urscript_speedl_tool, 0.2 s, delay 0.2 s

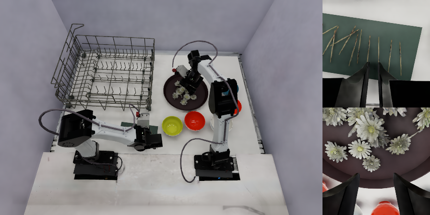R 209 907 599, -12 99 10, 52 -2 85, 58. L -77 941 325, -4 75 67, 100 4 2, 14. Camera 976, 2 88 47, 100 -2 0

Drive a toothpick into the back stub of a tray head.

speedl(in_tool([-0.001, 0.003, 0.018, 0.00, -0.01, 0.00]), a=5) # right
rq_move(91) # right
speedl(in_tool([-0.004, -0.010, -0.003, 0.00, 0.00, 0.00]), a=5) # left
rq_move(217) # left
